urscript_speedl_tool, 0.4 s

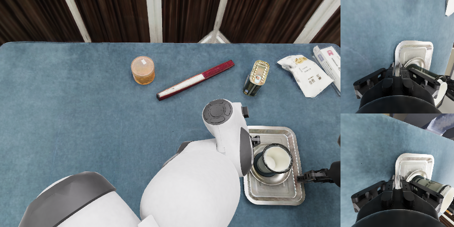R 433 818 104, -42 91 1, -91 -42 1, 13. L 247 821 207, 42 91 -2, 91 -42 -2, 14. Camera 848, 1 93 37, 100 -1 0

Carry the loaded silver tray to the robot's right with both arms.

speedl(in_tool([0.002, 0.001, -0.002, 0.00, 0.00, 0.00]), a=5) # right
rq_move(184) # right
speedl(in_tool([0.000, -0.001, -0.001, 0.01, 0.02, 0.01]), a=5) # left
rq_move(183) # left
